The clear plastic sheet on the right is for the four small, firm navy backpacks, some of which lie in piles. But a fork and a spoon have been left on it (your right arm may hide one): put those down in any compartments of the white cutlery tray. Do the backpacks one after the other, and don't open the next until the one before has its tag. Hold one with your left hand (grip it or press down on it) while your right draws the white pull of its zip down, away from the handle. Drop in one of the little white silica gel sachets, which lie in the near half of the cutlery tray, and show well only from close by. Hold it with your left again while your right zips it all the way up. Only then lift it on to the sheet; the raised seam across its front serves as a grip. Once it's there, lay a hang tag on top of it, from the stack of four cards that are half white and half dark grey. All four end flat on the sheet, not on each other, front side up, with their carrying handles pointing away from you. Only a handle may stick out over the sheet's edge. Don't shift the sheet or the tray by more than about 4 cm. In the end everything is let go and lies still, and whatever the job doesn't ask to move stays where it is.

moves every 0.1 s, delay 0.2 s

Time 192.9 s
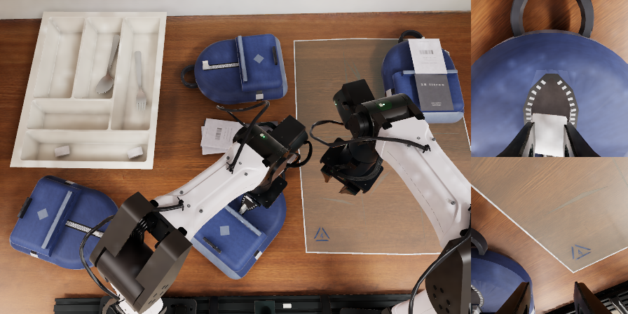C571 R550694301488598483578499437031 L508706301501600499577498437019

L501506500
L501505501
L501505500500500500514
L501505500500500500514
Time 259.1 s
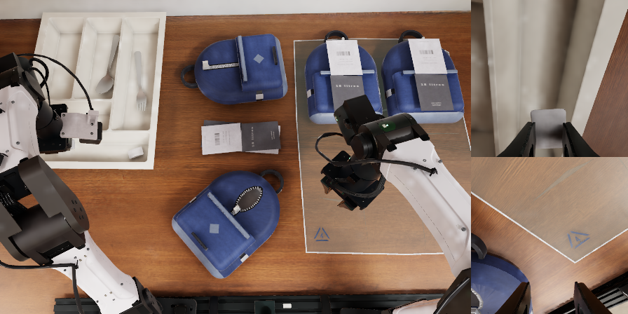C571 R549694294486598485568499427031 L405702327494600498512498401019

L538481491505488502490
L524481496506491502490
L523481496506491502490
L528483495505490502490
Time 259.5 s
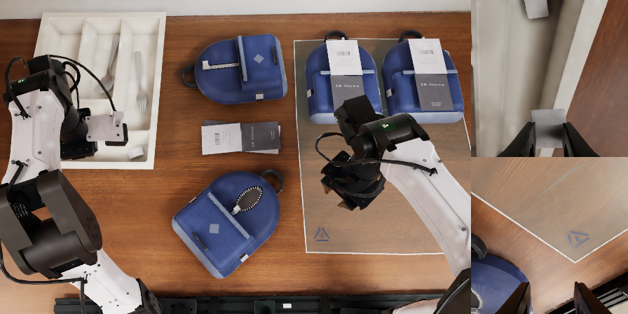C571 R549694294486598485568499427031 L419700323496600495519496402019

L536484493505490501490
L525483498506492501490
L524484497506490501490
L529485495506490501490
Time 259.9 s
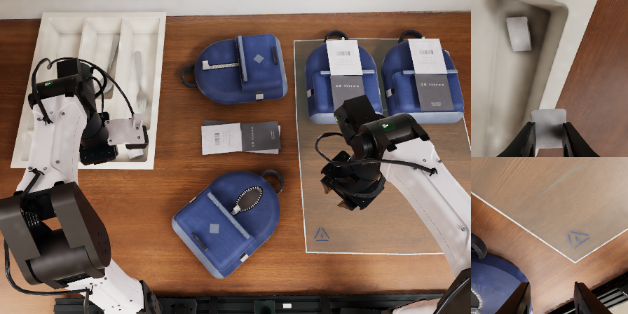C571 R549694294486598485568499427031 L429699320495600494525495403019

L537485493506489501490
L526484497506491501490
L525485497506490500490
L529486495506490500490
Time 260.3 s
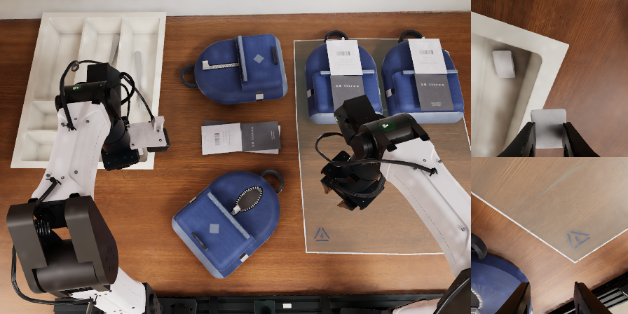C571 R549694294486598485568499427031 L440699317495600494531496405019

L537486493506490500490
L526486497506491500490
L526486497506490500490
L530487495505489499490
